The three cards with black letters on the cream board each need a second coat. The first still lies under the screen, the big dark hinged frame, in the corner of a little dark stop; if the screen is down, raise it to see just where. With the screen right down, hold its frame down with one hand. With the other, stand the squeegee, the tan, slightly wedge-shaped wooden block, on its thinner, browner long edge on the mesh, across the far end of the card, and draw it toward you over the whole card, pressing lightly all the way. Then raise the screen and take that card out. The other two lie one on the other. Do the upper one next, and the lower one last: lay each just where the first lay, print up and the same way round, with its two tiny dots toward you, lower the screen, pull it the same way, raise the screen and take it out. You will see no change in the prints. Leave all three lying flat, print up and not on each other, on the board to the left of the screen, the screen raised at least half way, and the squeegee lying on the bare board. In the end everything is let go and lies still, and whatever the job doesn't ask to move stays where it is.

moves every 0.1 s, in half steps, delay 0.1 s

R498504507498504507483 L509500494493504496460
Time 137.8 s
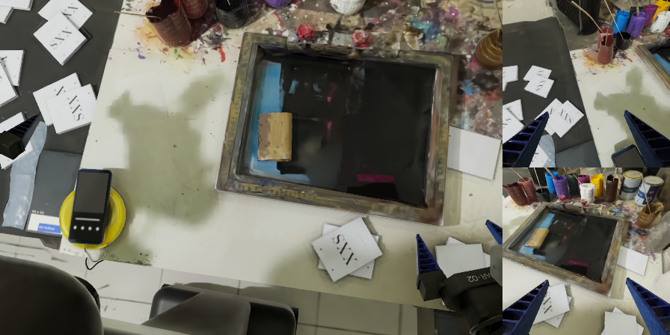C578 R565661261484557580598501519103e543605150 L389661316535556575590500457103e350636203

R493510512496508516483 L517498487485506491460
R486520526491516529490 L533494477472512487466
R480528536488524540500 L549494467460516481485
R476534541484528543500e542500537 L561492466456516480495
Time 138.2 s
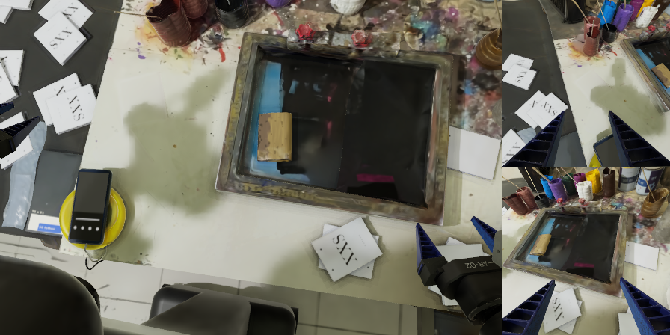C578 R563663265482558579598518509087e547604153 L395661310546564561587484453059e345633210

R474538542483530548500 L571494461451514480500
R471536547485530547500 L584500458446510483500
R472538544483532546500 L594504455445506485500
R470538543482534544500 L605510450447502487500
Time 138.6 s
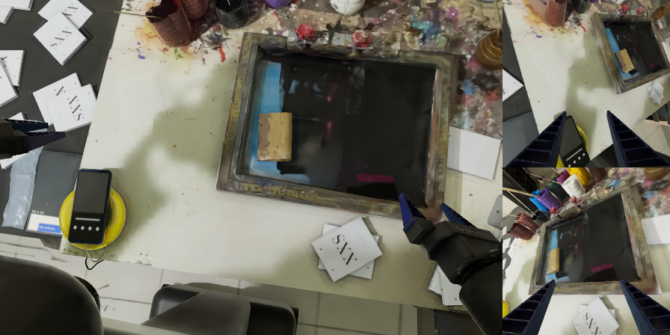C578 R558671274479561577584551483087e556604162 L411661301559574530579454459056e340628229

R470540543482534542500 L611516449448498489500
R467540541482534542500 L616522445452494492500
R467540541480534542500 L618526445455492493500
R466538538479534540500 L616532439459490492500
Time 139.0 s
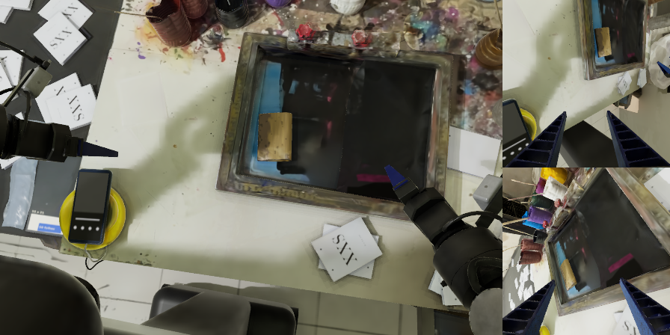C578 R551678283479564574555570455087e565601174 L434665291565576505576437485056e347632245

R468536537479536538500e537472581 L615536441465488492500
R467534533477534539500e531478581 L603534444469488493500
R469532531475532539500 L592530449474490494500
R472530534475532538500 L559520466485494498500
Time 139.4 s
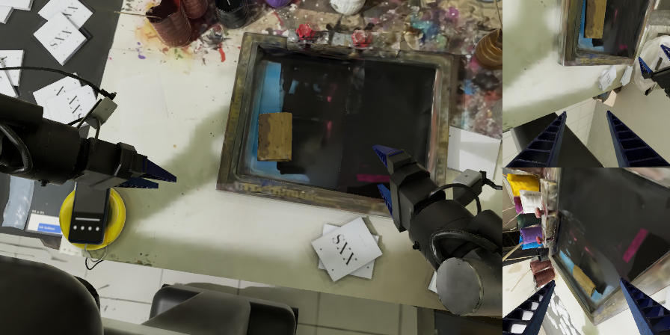C578 R545685291477569568517572433087e572598189 L456672280568573492573432509056e359641250

R472528534472532536500 L534510481491496498500
R468526535470534535500 L515502494
R468524537467534533500 L507500496
R464520538464534530500
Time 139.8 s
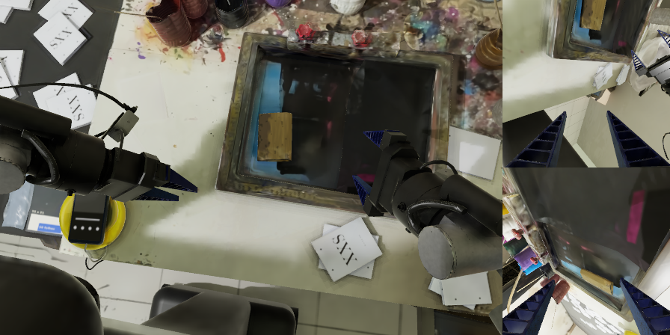C578 R538692298474577558479554419087e572605200 L463674276569571490572432515056e364645250

R464518538463534526500
R461516539464536520500
R460516535461538516500
R453514535462540512500
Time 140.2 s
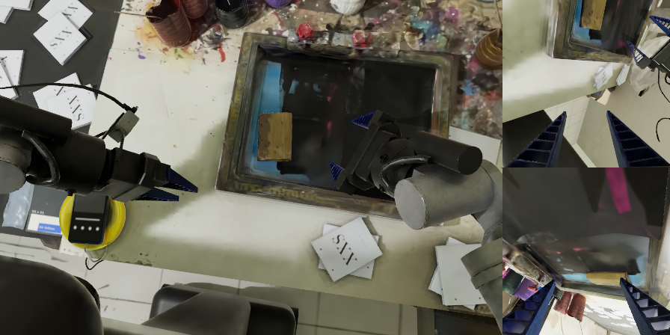C578 R531696304473587542448523418087e569614213 L463674276569571490572432515056e364645250

R453514535463542508500e461544580
R448514532466544503500e453542580
R448512530467546500500
R445510527468546496500
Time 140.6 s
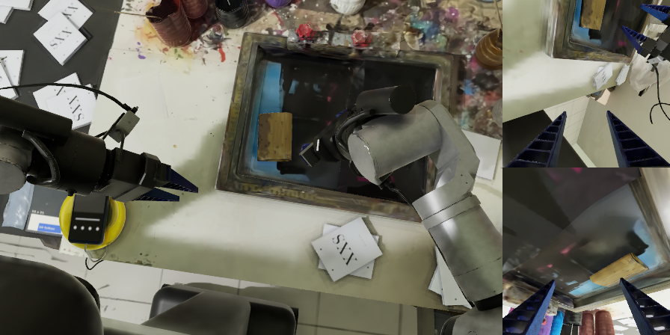C578 R521699311480595525422500437087e561622229 L463674276569571490572432515056e364645250

R444512525469548493500
R441512521473548491500
R445512518472550489500
R444510516477548490500
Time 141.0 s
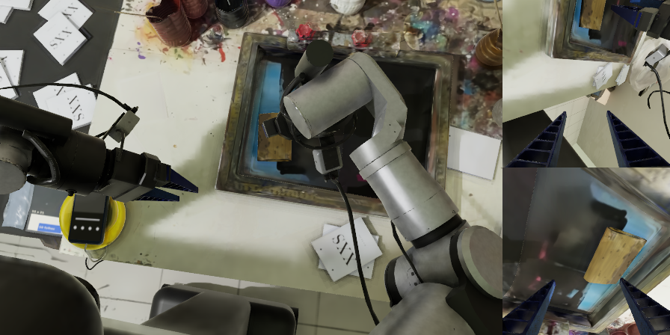C578 R509702315491599508404493472087e547626246 L463674276569571490572432515056e364645250

R448510515478546487500
R463508509483532490500
R477504508490520492500
R494504501495512495500
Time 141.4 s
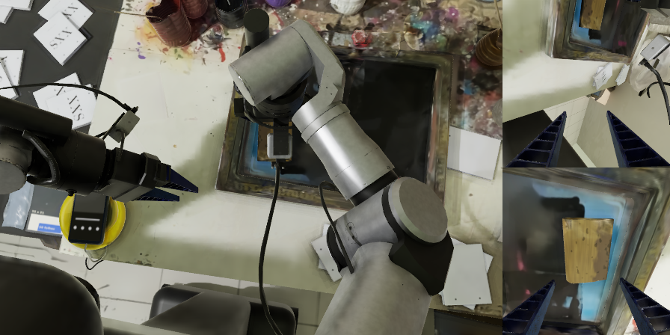C578 R499704318498600496400498500087e532626258 L463674276569571490572432515056e364645250

hold
hold
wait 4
R502508500
R502518500
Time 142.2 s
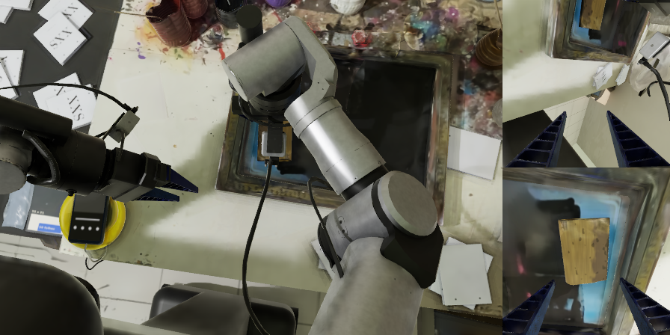C578 R499704318500600495400500504087e529626260 L463674276569571490572432515056e364645250

R500532500
R500542498
R501540496
R501534496
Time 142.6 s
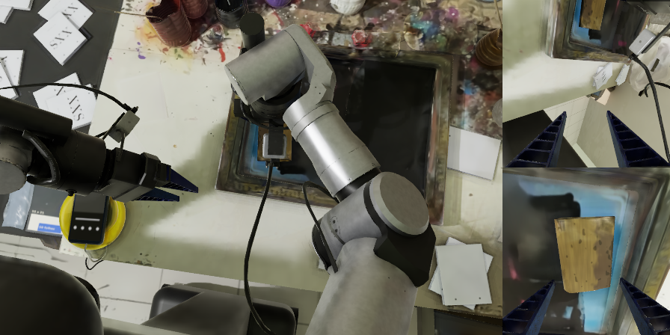C578 R499710318500600495400500504087e527627259 L463674276569571490572432515056e364645250

R500522498
R500514498
R500508498
R500504498
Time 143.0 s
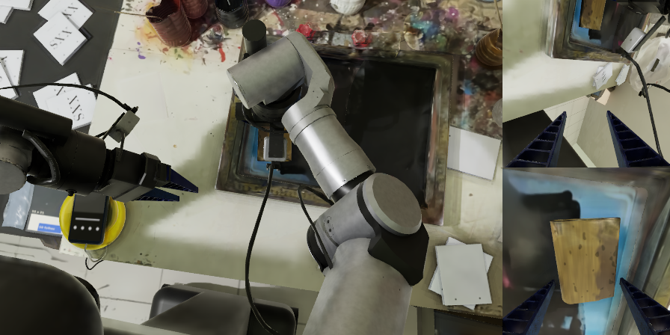C578 R500714318500600495400500504087e526628259 L463674276569571490572432515056e364645250

hold
hold
hold
R498502499500498500473
R498500499500498500473
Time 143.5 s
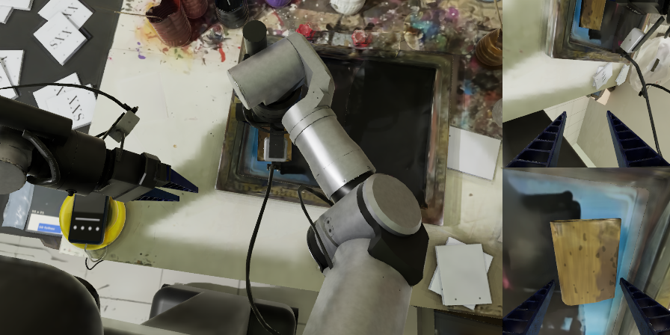C578 R500714318500600495400500504081e526628259 L463674276569571490572432515056e364645250

R498496500500500500485
R500492500500500500489
R502470500502496501489
R502448500503492503489
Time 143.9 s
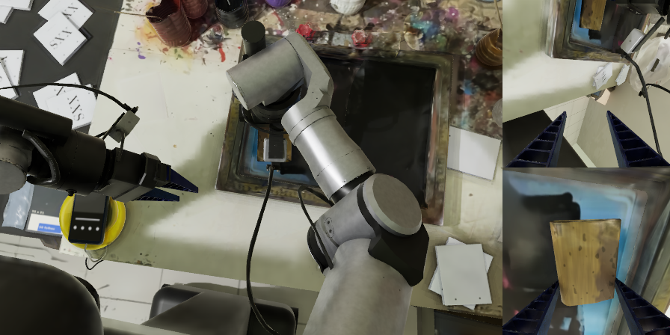C578 R499713317500600495400500502072e527628259 L463674276569571490572432515056e364645250

R503442495506476509490
R506444490509462512490
R508458483512452513490
R502468483514444515490
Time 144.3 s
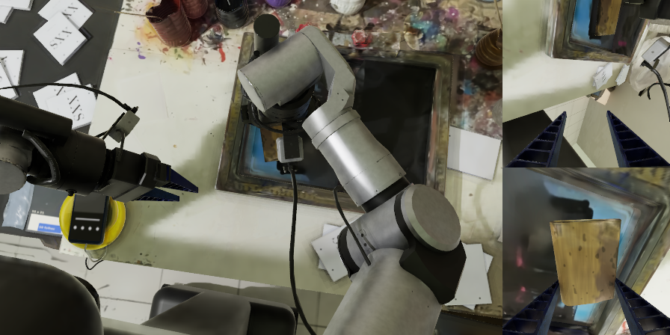C578 R501703316494600499402494481072e537626255 L463674276569571490572432515056e364645250

R497476480516444514490
R493478481516444514490
R489480480516444514490
R489482480518446514490e528508464
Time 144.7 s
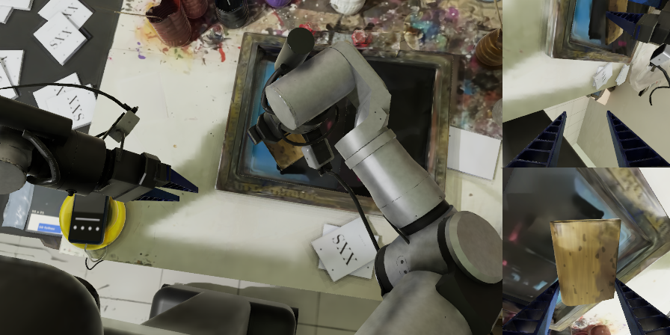C578 R499698311482598505421489440072e547625248 L463674276569571490572432515056e364645250

R488484478520444513490e523512463
R486486477520446513490
R486486479522446513490
R485486475522446513490
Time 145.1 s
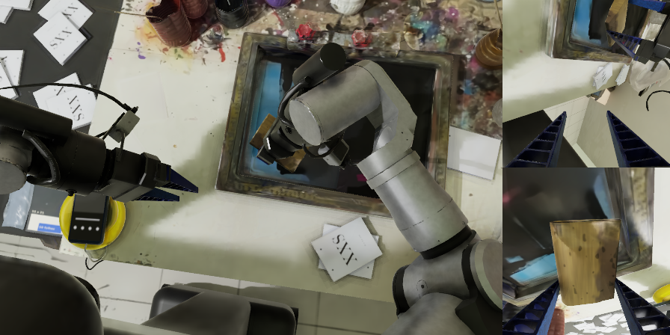C578 R496695307470595509454494411072e552626241 L463674276569571490572432515056e364645250

R485486475523448510490
R485488475525448510490
R483488473525446510490
R485488473527448509490
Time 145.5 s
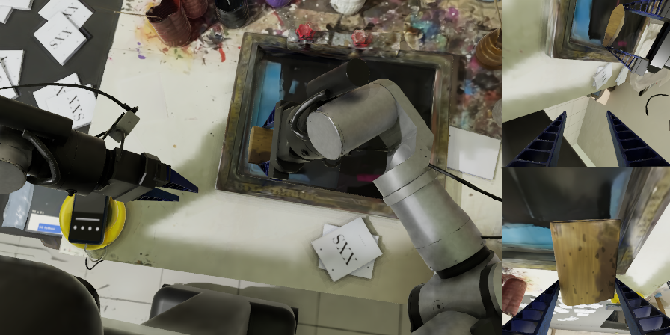C578 R493693301458590510494509401072e556626235 L463674276569571490572432515056e364645250

R483488475527448509490
R485490473527448509490
R483488473529450509490e501512479
R484490471531450509490e501514479
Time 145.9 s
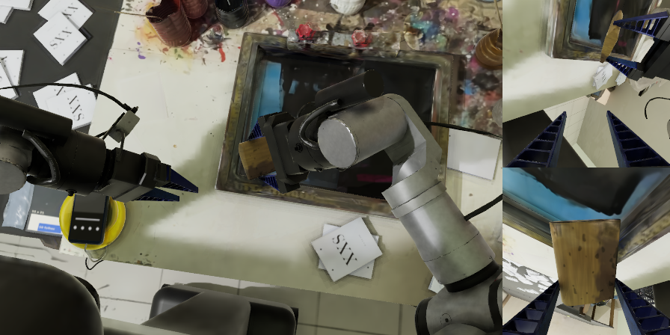C578 R489691295448585510532530410072e558627231 L463674276569571490572432515056e364645250

R479488468531448509490
R482490470531450507490
R482490470531450507490
R484492469531450507490
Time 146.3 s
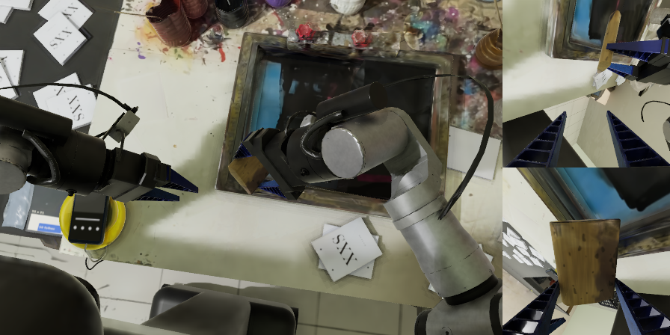C578 R485689288440580508560551438072e558628228 L463674276569571490572432515056e364645250

R484492469531450507490
R483492467533450506490
R481492468533450508490
R481494466533450506490
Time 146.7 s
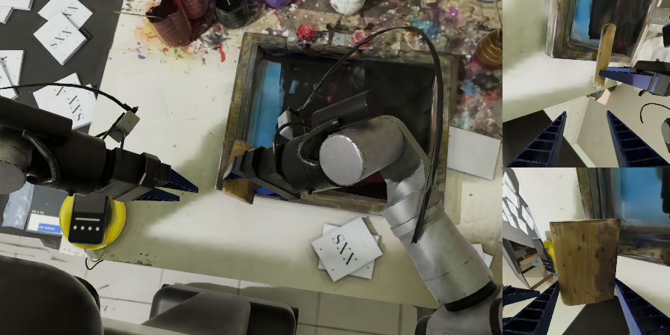C578 R482688281434575503573565479072e558629226 L463674276569571490572432515056e364645250

R479494466533450506490
R478494464534450506490
R481494466533452506490
R483496465530454505490
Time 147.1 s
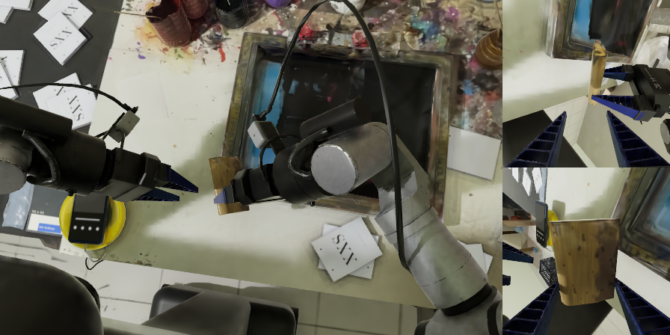C578 R478687275431573497570567524072e558630225 L463674276569571490572432515056e364645250

R485496475521468503490
R489498482515478502490e495510495
R496498491509488502490e495510495
hold
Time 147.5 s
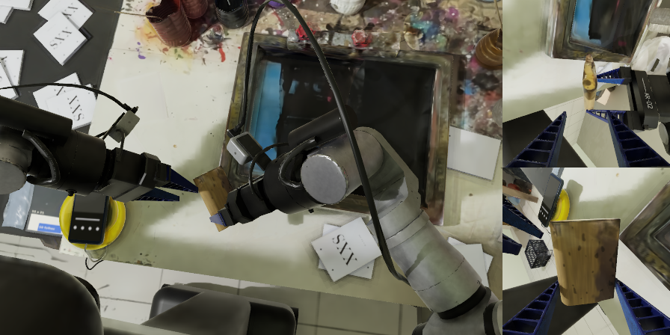C578 R475687270431572492561563548072e557631225 L463674276569571490572432515056e364645250

hold
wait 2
L506506499
L514510497
L529524493
